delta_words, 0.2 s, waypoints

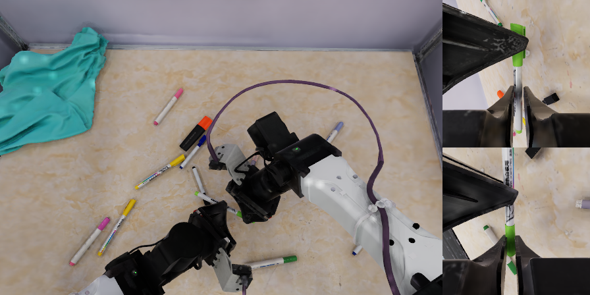R 50 666 104, -54 82 -18, 38 43 82, 11. L 0 666 114, 70 53 48, -26 81 -52, 9. Camera 747, 0 93 36, 100 1 0

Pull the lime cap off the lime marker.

R right 11 up 1 near 5 tipnear 1 tipright 1 close 11 L left 2 away 1 ccw 1 tipleft 1 close 9
